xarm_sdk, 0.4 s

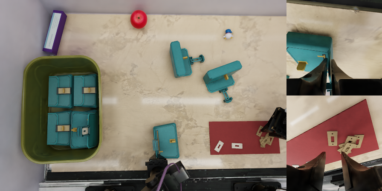R 249 -355 51, -2 0 -100, -50 -86 1, 33. L 153 116 65, 8 -9 -99, -8 99 -9, 3. Camera 307 199 870, 12 -4 -99, -1 -100 4
right.set_servo_cartesian([249.0, -355.5, 51.5, 179.4, 1.2, -30.2])
right.set_gripper_position(322)
left.set_servo_cartesian([152.9, 116.5, 65.5, -174.7, 3.9, -175.3])
left.set_gripper_position(28)

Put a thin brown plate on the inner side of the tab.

right.set_servo_cartesian([249.0, -354.3, 35.8, 179.5, 1.1, -30.1])
right.set_gripper_position(316)
left.set_servo_cartesian([152.5, 116.2, 65.4, -174.7, 3.9, -175.3])
left.set_gripper_position(0)
